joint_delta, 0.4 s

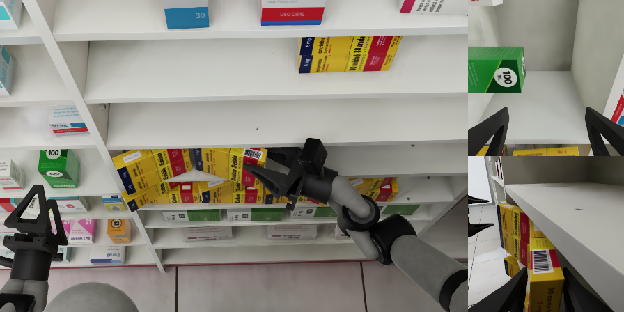R joints 3 22 -35 -66 16 -43 -39, 389 25 -61, 41 91 1, 91 -41 0, 33. L joints 40 38 16 -92 112 20 -42, 341 369 -89, 100 -9 1, -1 1 100, 70. Camera 16 70 810, 40 -1 -92, -3 -100 0

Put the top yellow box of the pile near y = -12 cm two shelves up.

R506502512496490502496487 L500500500500500500500499
